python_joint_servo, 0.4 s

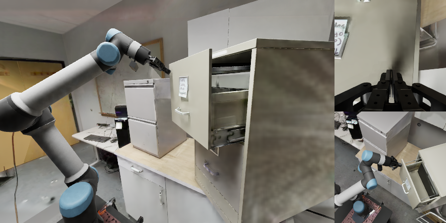R joints -215 -109 80 -115 -105 182, 412 -207 711, 49 -67 -56, 75 65 -12, 1. Camera -163 -590 669, 80 55 -23, 55 -83 -6
arm.servo_j([-3.755, -1.897, 1.388, -2.008, -1.841, 3.181])
arm.gripper.move(0.001)

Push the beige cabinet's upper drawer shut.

arm.servo_j([-3.764, -1.838, 1.350, -2.034, -1.832, 3.175])
arm.gripper.move(0.000)
